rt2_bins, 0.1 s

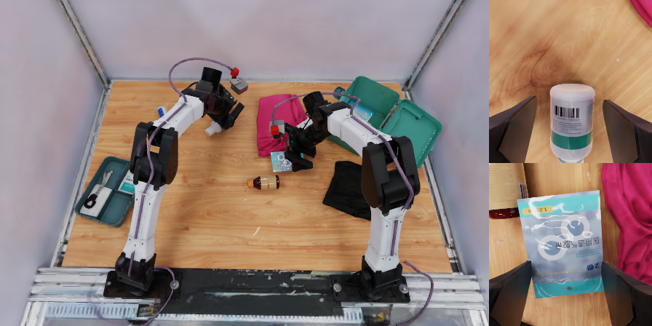R 377 -116 64, -1 56 -83, 100 -2 -2, 71. L 557 107 40, 49 -40 -77, -72 -69 -9, 69. Camera -170 18 979, 50 2 -87, 2 -100 -1

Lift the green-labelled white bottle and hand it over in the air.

0 124 121 132 128 130 114 168 128 128 125 128 128 128 50
